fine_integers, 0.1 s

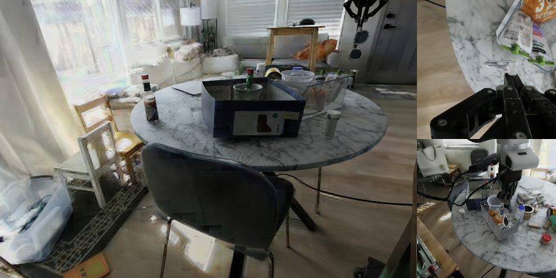R 414 -410 289, -3 0 -100, 99 16 -3, 4. Camera 258 610 336, 58 -66 -47, -77 -64 -5
41351,-40951,28858,-20197,-23790,304,411

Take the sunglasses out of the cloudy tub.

34474,-41716,24153,-20831,-25839,2393,0
